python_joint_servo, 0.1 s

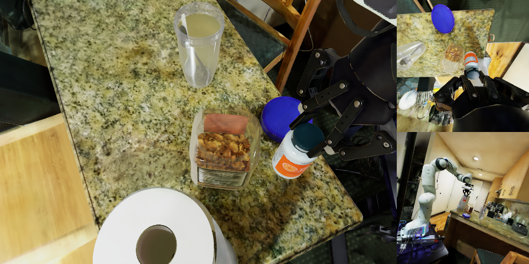R joints -33 -13 37 -113 19 122 -30, 583 113 273, 34 17 -93, -46 89 0, 39. Camera 710 292 626, 4 -44 -90, -100 -8 0
arm.servo_j([-0.575, -0.229, 0.653, -1.977, 0.331, 2.133, -0.524])
arm.gripper.move(0.039)

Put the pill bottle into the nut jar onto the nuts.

arm.servo_j([-0.597, -0.100, 0.666, -1.767, 0.208, 2.033, -0.407])
arm.gripper.move(0.000)
